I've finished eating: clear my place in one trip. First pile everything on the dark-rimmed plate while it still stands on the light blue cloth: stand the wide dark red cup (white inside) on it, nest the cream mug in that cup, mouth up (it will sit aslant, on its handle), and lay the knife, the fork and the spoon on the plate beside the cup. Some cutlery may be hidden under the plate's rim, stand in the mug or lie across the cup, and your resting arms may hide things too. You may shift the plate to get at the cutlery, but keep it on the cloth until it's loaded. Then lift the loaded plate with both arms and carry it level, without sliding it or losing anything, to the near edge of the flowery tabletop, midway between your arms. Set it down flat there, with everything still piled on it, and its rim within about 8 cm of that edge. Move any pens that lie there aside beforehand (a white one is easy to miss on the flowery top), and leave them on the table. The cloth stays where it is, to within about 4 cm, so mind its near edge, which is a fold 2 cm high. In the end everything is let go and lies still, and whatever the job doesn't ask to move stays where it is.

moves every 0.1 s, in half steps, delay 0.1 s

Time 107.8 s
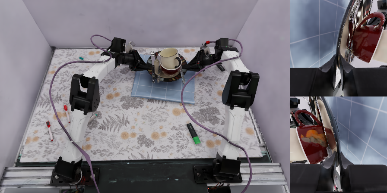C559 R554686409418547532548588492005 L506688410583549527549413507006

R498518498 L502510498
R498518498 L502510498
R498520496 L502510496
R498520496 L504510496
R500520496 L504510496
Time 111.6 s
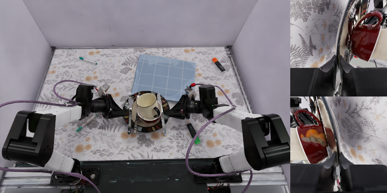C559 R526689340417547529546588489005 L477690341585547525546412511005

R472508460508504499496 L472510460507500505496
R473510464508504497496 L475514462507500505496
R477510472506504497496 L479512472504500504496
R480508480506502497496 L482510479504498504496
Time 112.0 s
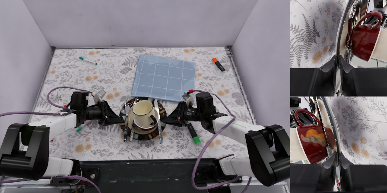C559 R522690332417547530546588489005 L474690333585547525546412510005

R483506485508502499496 L485508485504498504496
R485506487508502499496 L487508485504500504496
R485506487508504497496 L487510487
R485504487508504497496 L487510487
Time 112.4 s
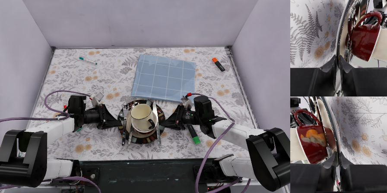C559 R521691328417547530546588489005 L472691330584547526546412509005

R485504487508502497496 L487510485
R487504489506502499496 L489508487
R490504495506502499496 L491508491
R492504499506502499496 L494506497
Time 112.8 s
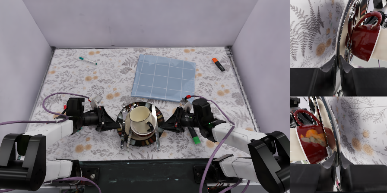C559 R519691326417547530547588489005 L471692327585547526546412509005

R492502503508502499496 L494506499
R492502503508502499496 L494506501
R492502503508502497496 L494506501
R494500505508502497496 L494506501
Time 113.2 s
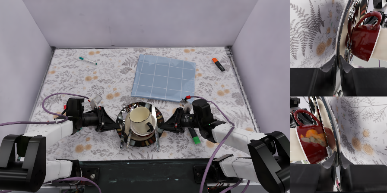C559 R519691326417547530546588489005 L471692327585547526546412508005

R494500505506502499496 L496506500
R497498506506502499496 L498504500
R499496506
R499512506 L500518500
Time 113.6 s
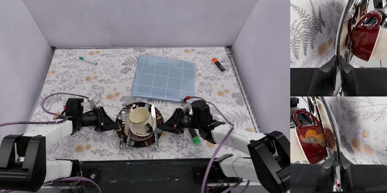C559 R519692325418548531547588490005 L470692327584547526547412506005

R499526506 L500534500
R499538506 L500546500
R499542506 L500550500
R499534508 L500544502
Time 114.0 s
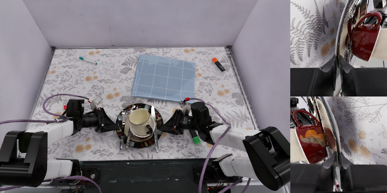C559 R518696325418548531547588490005 L470696327584547526547412507005

R499518512506500501496 L500528504
R499514512508500501496 L501524506
R499512510506500501496 L500522504
R501516510 L500526504
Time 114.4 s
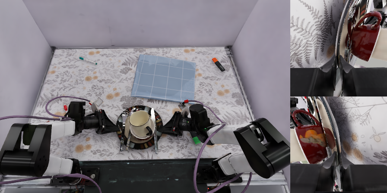C559 R518700325418548531547587490005 L470699327584547526547412507005

R501518508 L502528500
R501518508 L502530500
R501512506 L502524500
R501506506 L500516502
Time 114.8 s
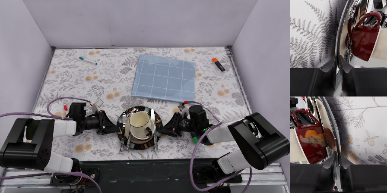C559 R518702325418548531547588490005 L470702327584547526547412506005

R501504506 L500514498
R502504504 L500516496
R502504504 L500516496
R502504504 L500516496
R500504504 L502516496
R502504504 L502516496496498502496
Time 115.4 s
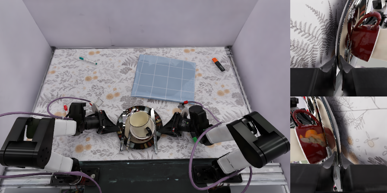C559 R518702326418547532547588490005 L470702328584546527547412505005

R502504504 L502516496494496503496
R502504502 L501516494494498503496
R502504502 L499516494494498503496
R502504502 L499516494494498505496
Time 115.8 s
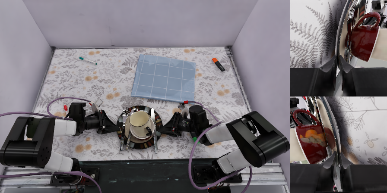C559 R518702326418547532546588490005 L470702328585546527546411505005

R502504502 L501516494494498505496
R504500500502498498518 L496506496494498505518
R506494497502498498518 L492498497494498505518
R521486492502500498523 L477490492494498505523
R539484489500502496508 L461488485490498505509
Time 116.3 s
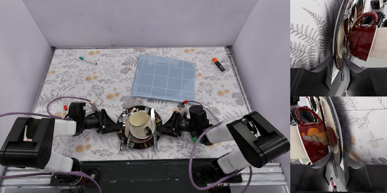C559 R518701325416545531545589493023 L470700329585544528545411503022

R561482483495504494515 L441486473487498507515
R574476477493504495510 L434482460483500508511
R578456471491504493520 L435466443479502508521
R579456459483502489513 L440452431472504506514
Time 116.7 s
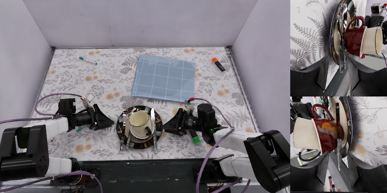C559 R524692325415539535542591501040 L461693332584542534545411498040

R566458456475500488518 L456444428470506505518
R553460459471500488509 L471442426468508501509
R535492461465500487506 L492470426466510499506
R523516462465500489500 L504492431466508497500
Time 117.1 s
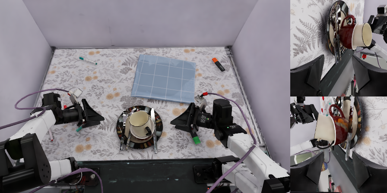C559 R532679324415538538542590505060 L452682330583543536548412495060

R517532470469502491500 L509510439466506499500
R516528480475506492500 L508512451470504499500
R515524489479506492500 L504512459472502500500
R513522491481506492500 L505512463474502500500
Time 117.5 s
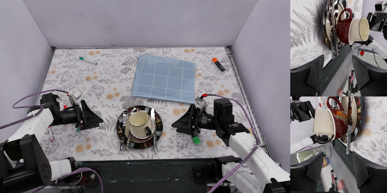C559 R533679321415541532544590500060 L453681327584544532547412498060

R511520493483506493500 L503512466474500500500
R510514495488506495500 L502512472478500502500
R508508497492504495500 L500512476480500502500
R504506500494504497500 L500510482484500501500
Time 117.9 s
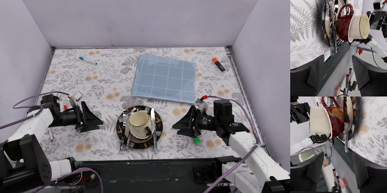C559 R534681319416545531545589494060 L453681324584545529546411502060

L501508488488500501500
L499504494494500501500
hold
hold
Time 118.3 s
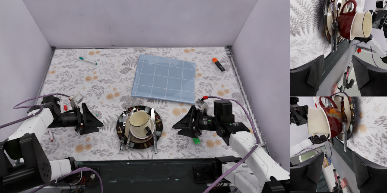C559 R534682320417546531546588492060 L453682322584547526547412507060

hold
hold
hold
hold
hold
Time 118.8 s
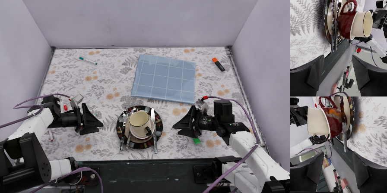C559 R534682320417547531547588492060 L453682322584547526547412507060

hold
hold
hold
hold
hold
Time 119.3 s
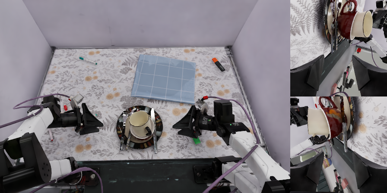C559 R534682320417547531546588491060 L453682322584547526547412507060

hold
hold
hold
hold
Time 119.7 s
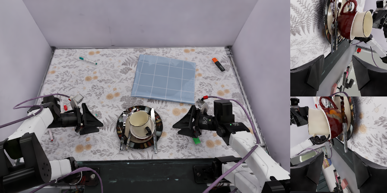C559 R534682320417546532546588492060 L453682322584547526547412507060

done
